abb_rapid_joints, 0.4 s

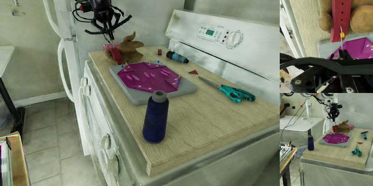R joints 34 16 2 -93 -24 97 150, 543 265 183, 9 -43 -90, 93 -28 22, 6. Camera 217 -372 348, 52 67 -53, 81 -59 5
MoveAbsJ [33.9,15.8,2.3,-93.1,-24.2,97.1,150.0], vmax, fine, tool0;
g_MoveTo 5.5;

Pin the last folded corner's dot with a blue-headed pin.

MoveAbsJ [30.2,0.5,-1.4,-110.7,-22.5,106.0,147.5], vmax, fine, tool0;
g_MoveTo 0.5;
